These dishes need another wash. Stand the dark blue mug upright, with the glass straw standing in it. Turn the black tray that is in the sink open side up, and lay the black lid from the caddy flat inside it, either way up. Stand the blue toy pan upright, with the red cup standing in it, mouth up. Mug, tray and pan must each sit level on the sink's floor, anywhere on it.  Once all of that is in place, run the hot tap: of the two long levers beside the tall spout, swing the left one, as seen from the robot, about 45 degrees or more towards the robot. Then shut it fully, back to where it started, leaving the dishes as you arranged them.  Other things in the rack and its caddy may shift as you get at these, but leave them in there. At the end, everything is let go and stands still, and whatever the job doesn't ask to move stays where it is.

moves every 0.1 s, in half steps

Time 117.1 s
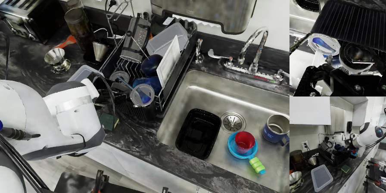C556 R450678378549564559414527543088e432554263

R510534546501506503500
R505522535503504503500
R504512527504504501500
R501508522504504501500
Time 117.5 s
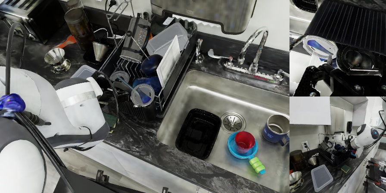C556 R451681381548565558413527542088e435554269

R502504520504506501500
R502504520504506501460
R502504518504506501460
R501506515502504501460
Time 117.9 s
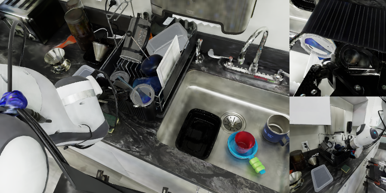C556 R450681383548565559413525543076e435554270

R506508506500504500460
R505508504500504500460
R505508504500502500460
R504498501
R504486501
R503456499
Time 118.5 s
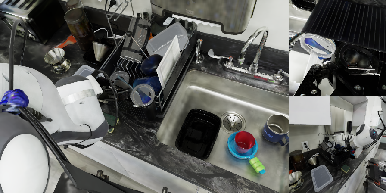C556 R451681383549564559414525544076e435554269

R502424494
R501386492
R500356487
R499362485503496497490
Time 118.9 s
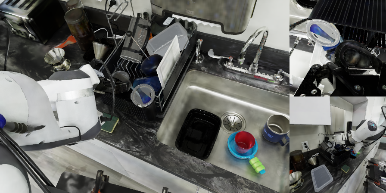C556 R451672384550566556415525546076e432554263

R499380478504494495490
R496420475503494497490
R491458476501494498490
R491482478
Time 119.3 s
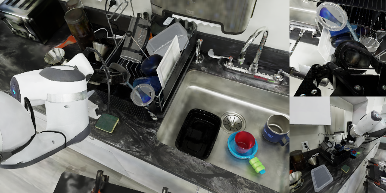C556 R453658384551563558416525547076e428555250

R489494482497494501490
R488494485497494501490
R487492487497494501490
R489490488
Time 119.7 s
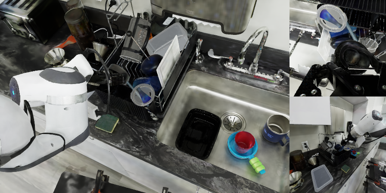C556 R452658383550564558415525546076e428555249

R492492491
R498494495
hold
hold
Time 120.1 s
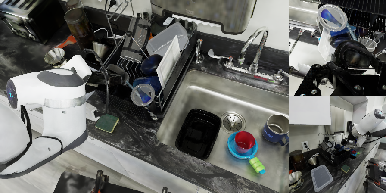C556 R451657382550564559414526545076e427555246

hold
R499504502
R499504502
R499504502
R499504502
R499504502
R499504502
R499504502
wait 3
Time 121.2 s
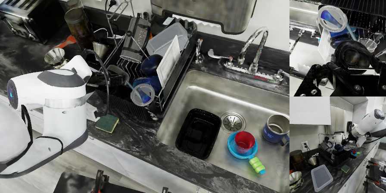C556 R451657381550564558414526545076e427555247

hold
R501498504
R501496504
R511492499501506504490
R522488493497510508490
R551478480494524517490
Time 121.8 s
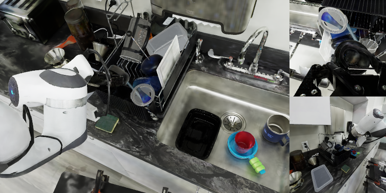C556 R453657381549567556415523548076e428555246

R574466468490532522490
R607456452486548533490
R629450439484558541490
R640466438482566553490
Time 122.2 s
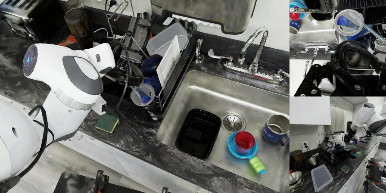C556 R466653376548577541424512564076e431555243

R641486441482568559490
R636524454483570568490
R634554468483570574490
R628584485483570579490
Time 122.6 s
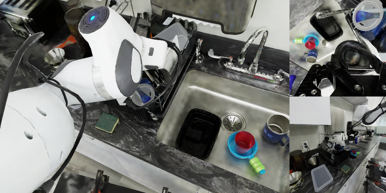C556 R491654366525595521457492590076e440555246

R625602499485568580490
R612622507486564578490
R598634510487558574490
R576652511487550568490
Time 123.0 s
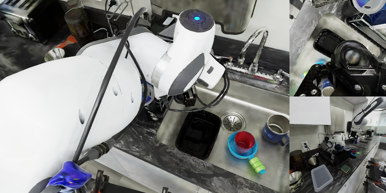C556 R506668364494599516491484598076e449554264

R560666510489546562490
R542680508491540558490
R530690504493534557490
R522696503496532556490
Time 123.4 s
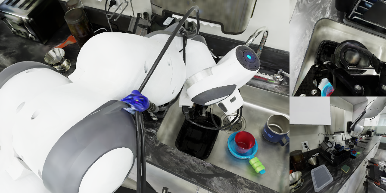C556 R514696364466592519521488597076e463564290

R520696505498532554490
R514690507499528552490
R511682510500526551490
R508662513500520542490
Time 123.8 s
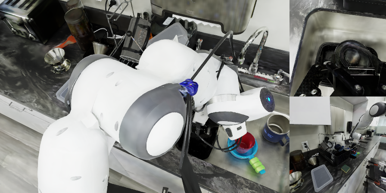C556 R517721362451583525537495593076e477579306

R505646516503516535490
R498622518502510526490
R494604519502506520490
R492588518504502514490
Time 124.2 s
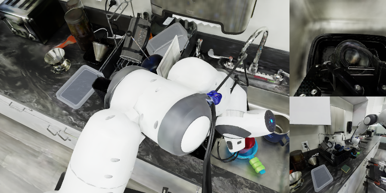C556 R519744362443577529544500590076e489598313

R490578518502502511490
R491566514503500510490
R492558512502500507490
R492544510502502507490
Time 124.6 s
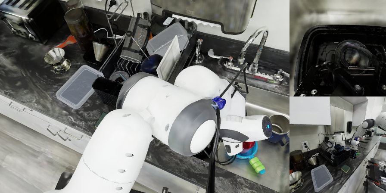C556 R518753363442576529544500590076e492606315

R493534508502502505490
R493520508
R492518506
R490518505
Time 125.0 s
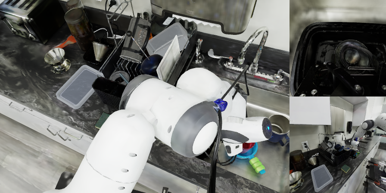C556 R519755363441575529544499590076e493608315

R489518502
R489518502501502504514
R489516502501502504512
R489516501499502504512
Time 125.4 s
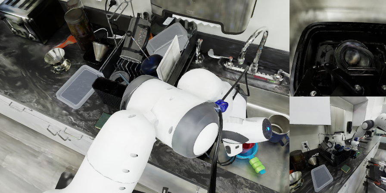C556 R518756363441575530545499590085e494609315

R491514501499500504505
R495506502
R501496504
R503490503
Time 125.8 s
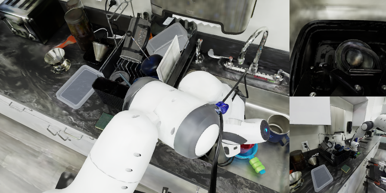C556 R517759364440574530544500590088e494611315

R502490501
R499490497
R497492497
R495492496
R495492496
R495492496
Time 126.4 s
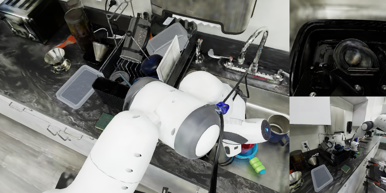C556 R518758364440575530545500589088e494611315

R495492496
R495492496
R493494496
R494496494
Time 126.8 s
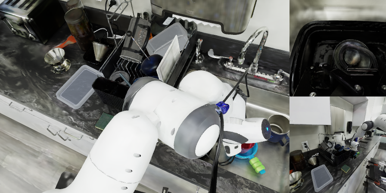C556 R518757364440574530545500589088e494611315

R496498494
R497498497
hold
hold
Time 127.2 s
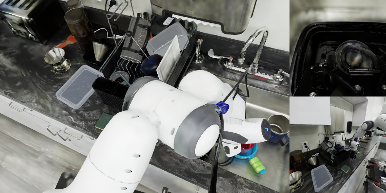C556 R517757364440574529545501589088e494610315

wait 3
R503492499
R505484498
R508458496
R509434492
R509396486498502495500
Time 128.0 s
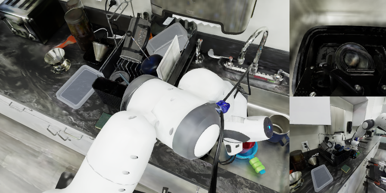C556 R518753364440574529544500590088e494608314

R506368481494502492500
R496338475491502489491
R484320471488500485491
R472310469487500483487
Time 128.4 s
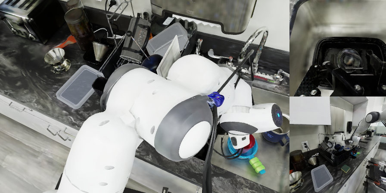C556 R520730361444578527544501590078e486589307

R464306469486500480494
R460306469486500480489
R460308469486502478494
R450314479488502475486
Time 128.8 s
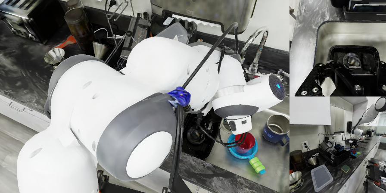C556 R517702357451585519543505590066e471569295

R443322487489504471492
R424334506489504464484
R414344523491504459492
R397356543493504451484
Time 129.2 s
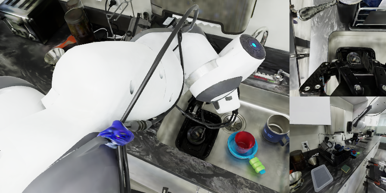C556 R508680356463592511544507590049e458557278

R383364557495504447491
R376374565495504446484
R374380571495504446492
R375404580492510449489
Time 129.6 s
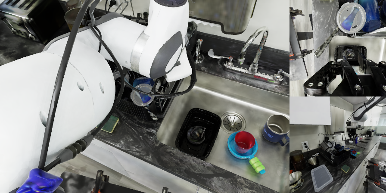C556 R490660363489599504544501590031e445553260

R375424586487514451495
R373460592479520457494
R373486605473526461500
R385522613472528469500
